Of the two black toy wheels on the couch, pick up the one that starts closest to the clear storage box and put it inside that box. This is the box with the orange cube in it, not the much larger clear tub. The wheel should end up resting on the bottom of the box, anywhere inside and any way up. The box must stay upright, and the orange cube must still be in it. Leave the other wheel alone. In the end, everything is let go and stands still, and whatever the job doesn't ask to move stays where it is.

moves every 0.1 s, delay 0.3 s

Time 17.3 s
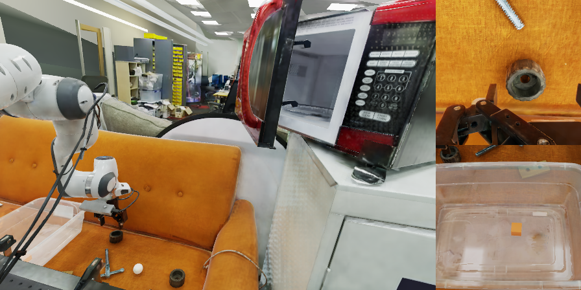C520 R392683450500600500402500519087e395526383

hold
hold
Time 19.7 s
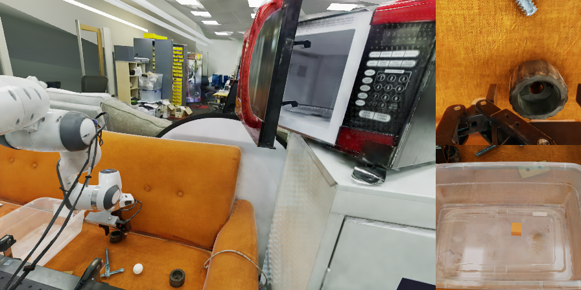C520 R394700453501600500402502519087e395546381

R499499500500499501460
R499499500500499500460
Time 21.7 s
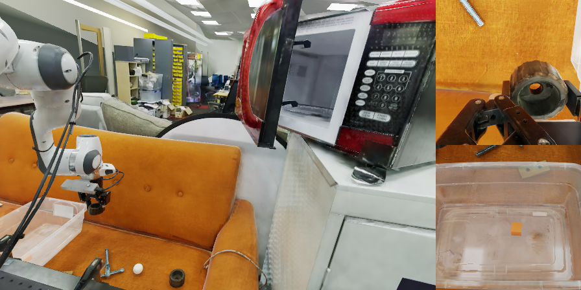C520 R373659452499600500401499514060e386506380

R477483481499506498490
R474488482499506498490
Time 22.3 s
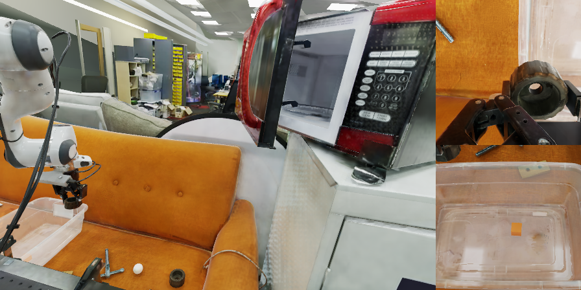C520 R353651445499600500401499514060e377497375

R467507487500506498490
R474507491500506499490
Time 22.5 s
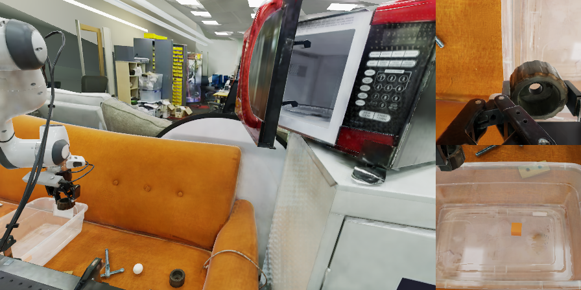C520 R348651443499600500401499513060e374497375

R474517494500506499490
R475525497500505499490
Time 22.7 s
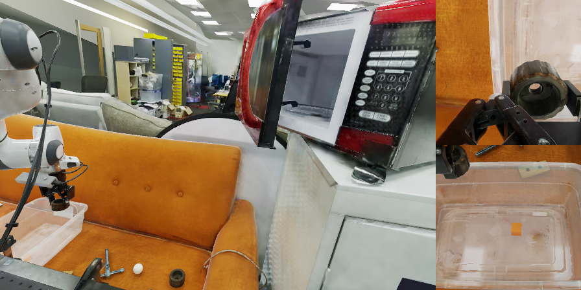C520 R343651441499600500401499513060e371497374

R472532498501505499490
R478528499501505499490
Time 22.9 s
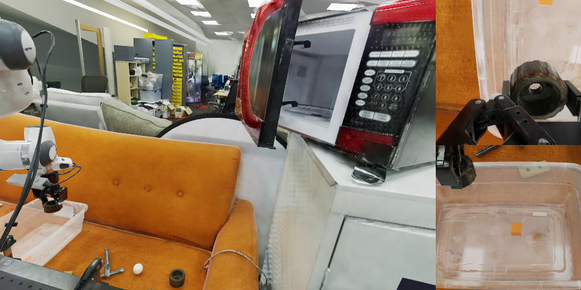C520 R337652439499600499401499514060e368498373

R479533500501506499490
R480536503502506499490
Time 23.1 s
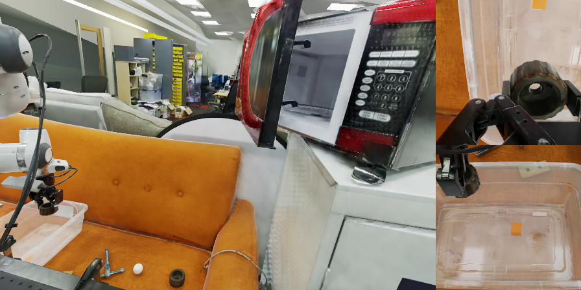C520 R334655437499600499401499514060e366501373

R479541504502505499490
R484535505502505499490
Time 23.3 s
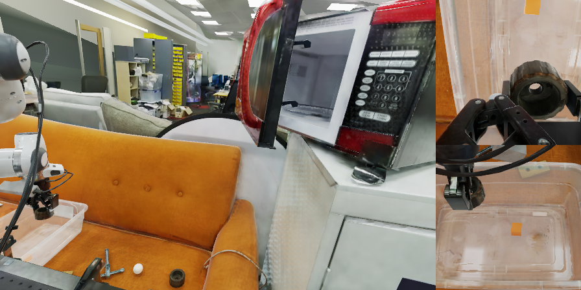C520 R330659436499600498401499513060e363505373

R486539505502505499490
R488542506502505499490
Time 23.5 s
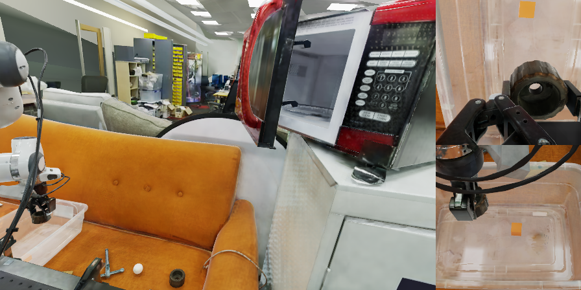C520 R327664435499600498401500514060e361509373

R488544507502505499490
R490538507502505499490
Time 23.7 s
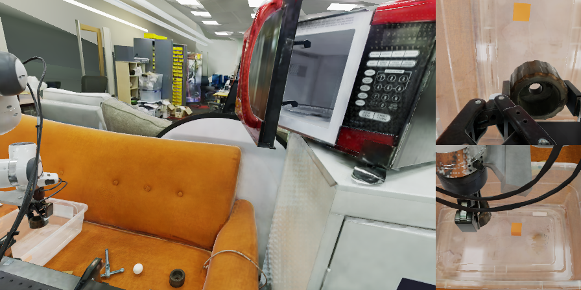C520 R324669434499600498401500514060e360514373

R492536507502505499490
R495531508502505499490
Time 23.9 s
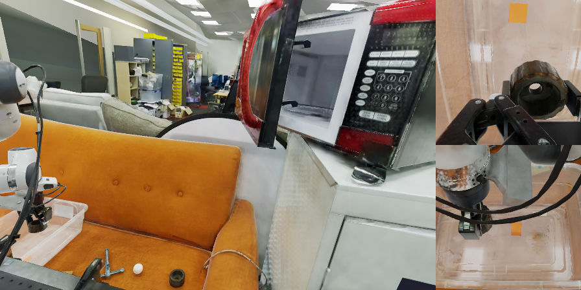C520 R323674433499600498401500514060e359520373

R496528508502505499490
R497524508502505499490
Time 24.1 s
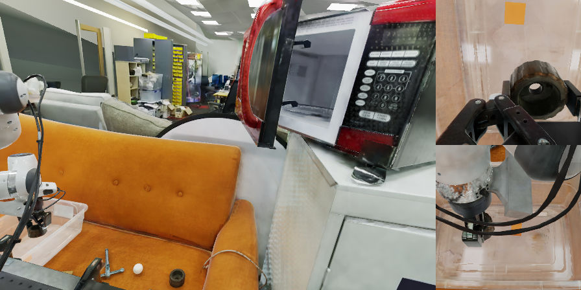C520 R321680433499600498401500514060e358525373

R497520507502504499490
R497517506502504499490
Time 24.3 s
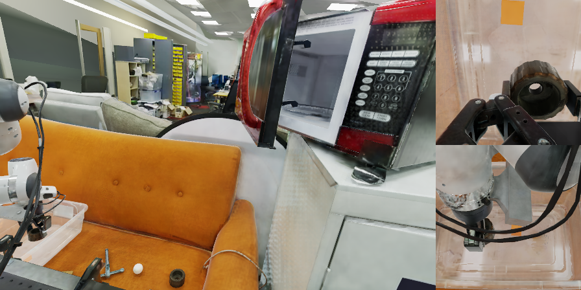C520 R321684433499600498401499514060e358530373

R498514505501504499490
R498513505501504498490
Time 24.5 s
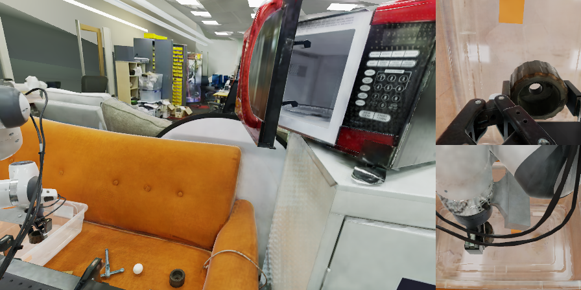C520 R321688434499600499401499515060e358534372

R498512504501504498490
R498512504501504498490
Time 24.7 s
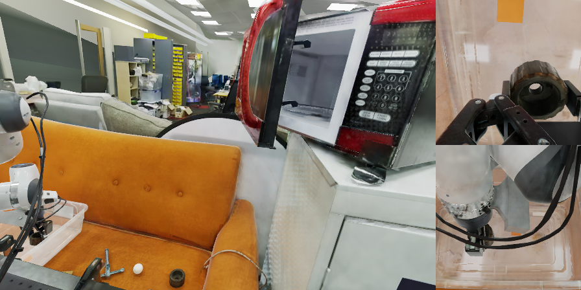C520 R320690434499600499401499515060e358536372

R498509504501504499490
R499507504501504499490
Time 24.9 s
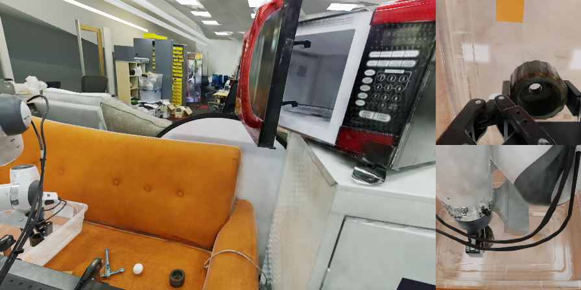C520 R320692434499600499401499515060e358538372

R500504504501504499490
R500502503501504499490
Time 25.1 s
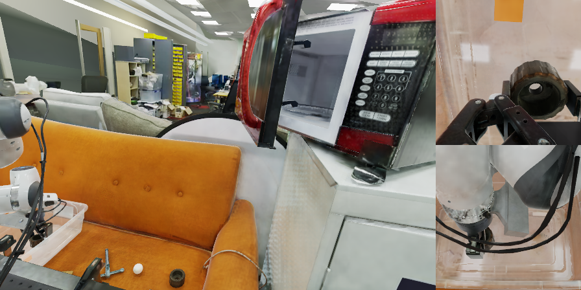C520 R320693434499600499401499514060e358540371

R500501503501504498490
R500501503501504498490
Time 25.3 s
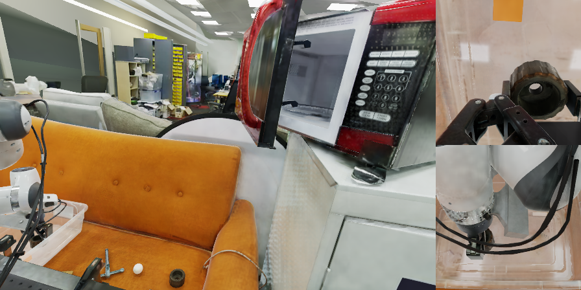C520 R320694434499600499401499514060e358541371

R500501502501504499490
hold
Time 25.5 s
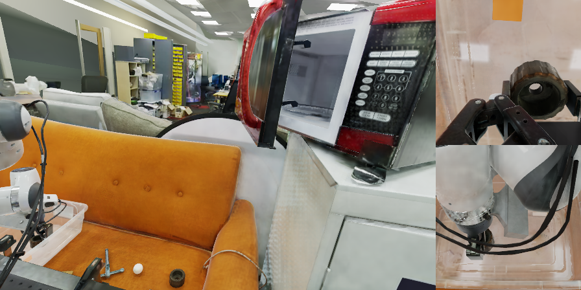C520 R320694434499600499401499515060e358541371

hold
hold
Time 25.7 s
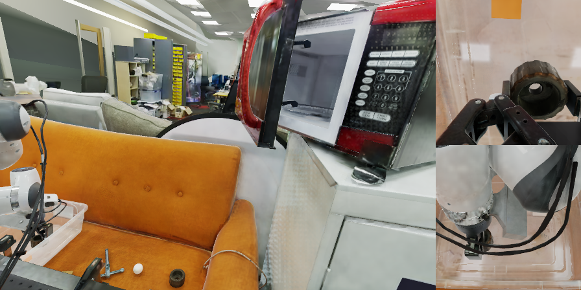C520 R320694435499600500401500517060e357541371

hold
hold
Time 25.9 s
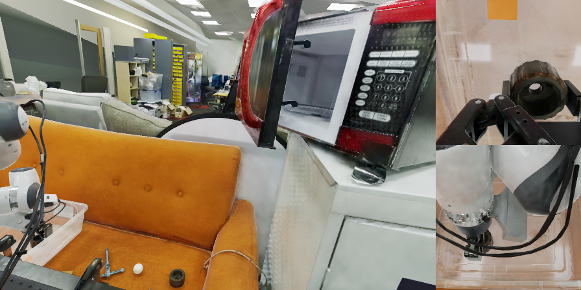C520 R319694435500600500402500518060e357542370

hold
hold
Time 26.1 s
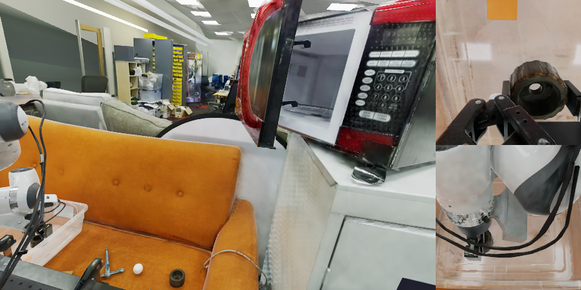C520 R320694435500600500402500519060e357542370

hold
R500500500500500500527
R500500500500500500527
R500499500500500500527
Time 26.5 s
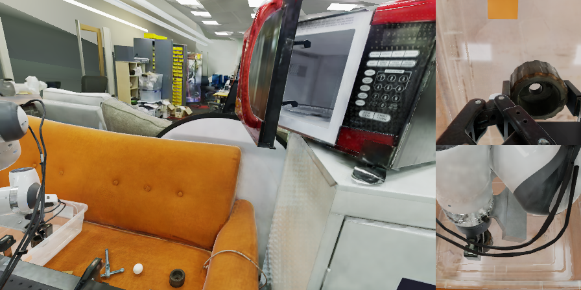C520 R320694435500600500402500519060e357542370

R500498500500500500520
R500486500500500500512
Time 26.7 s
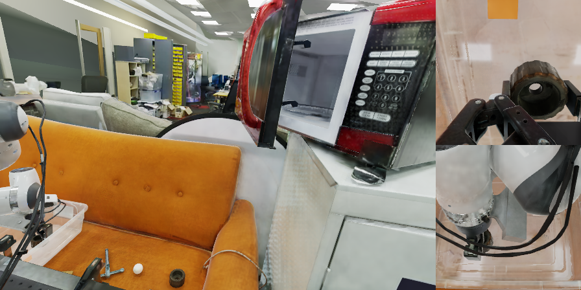C520 R320694435500600500402500519063e357542370

R500473500
R500449499
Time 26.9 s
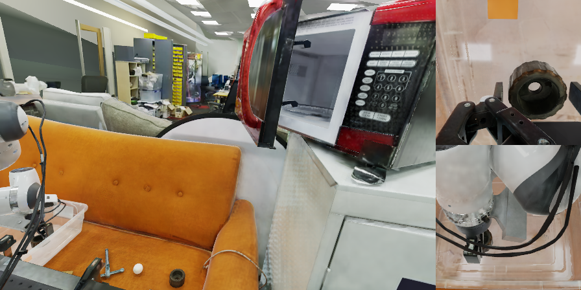C520 R320694435500600500402500519079e357542370

R501428497
R503413494
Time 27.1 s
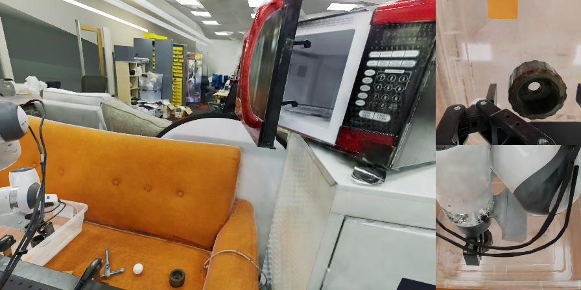C520 R320694435500600500402500519087e357541370

R505430489
R508428484
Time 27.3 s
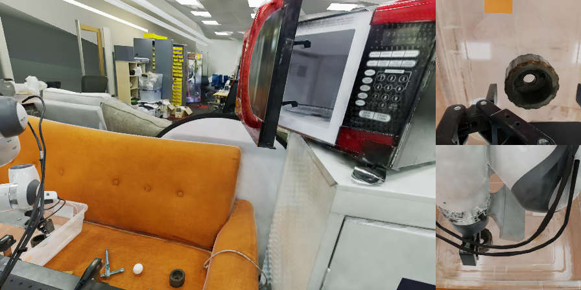C520 R319689437499600501402499519087e356537371

R510427481497499498500
R510419481497499498500
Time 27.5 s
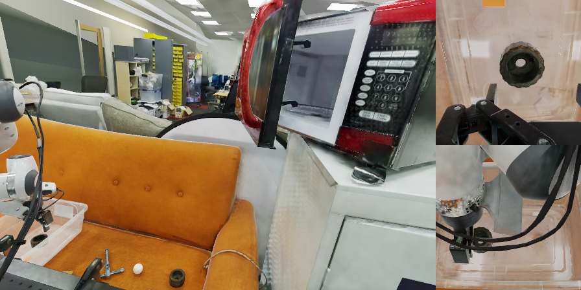C520 R317679439499600502402498519087e356528372

R510435481497499498500
R510455481497499498500
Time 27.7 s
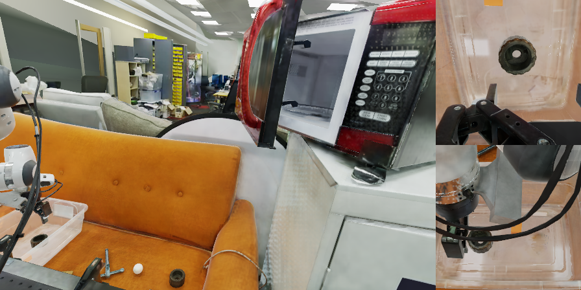C520 R317670440498600503402498519087e356519371

R510475480497499498500
R510489482497499498500
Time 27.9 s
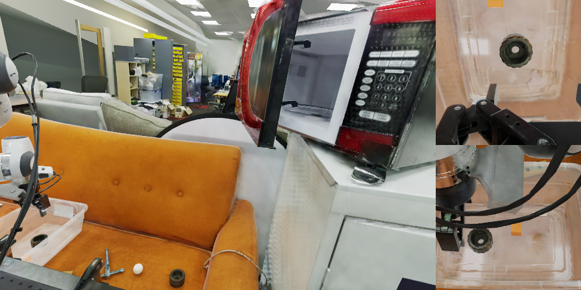C520 R317660440498600503402498519087e356511371

R508494484498499498500
R506494487
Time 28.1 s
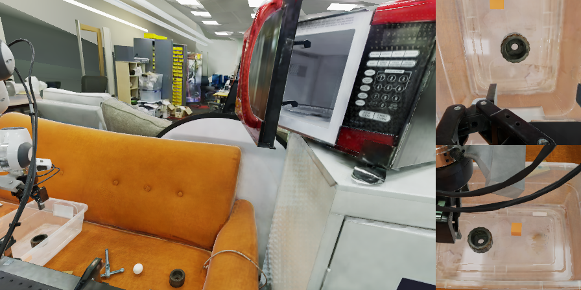C520 R317654439499600502402498519087e357505369

R504492491
R502492495
